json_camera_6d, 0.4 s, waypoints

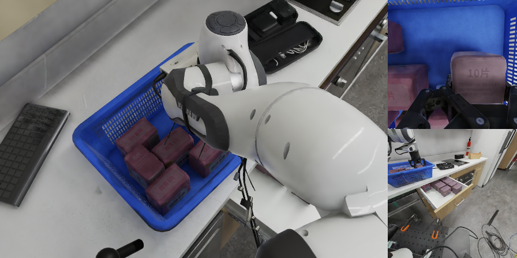R 39 -41 924, -4 41 91, 74 -60 30, 64. Camera 851, -4 -50 -87
{"arm": {"position": [0.039, -0.041, 0.924], "rotation": [-0.670, -0.687, 0.281, 0.741, -0.598, 0.305], "gripper": 0.064}}

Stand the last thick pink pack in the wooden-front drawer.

{"arm": {"position": [0.038, -0.065, 0.871], "rotation": [-0.676, -0.683, 0.277, 0.736, -0.603, 0.309], "gripper": 0.024}}
